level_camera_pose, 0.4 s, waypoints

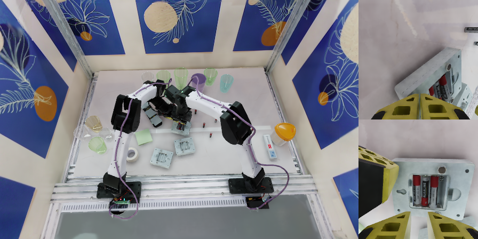R -6 894 527, -10 99 8, 96 12 -27, 14. L -33 932 569, 62 74 -27, 63 -67 -40, 0. Camera 971, -1 86 52, 100 1 0
R499723382490599508596512473014 L492733392562574473563433460000

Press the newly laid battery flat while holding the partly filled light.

R501729379490598481596505474013 L491735392559576473565435460000
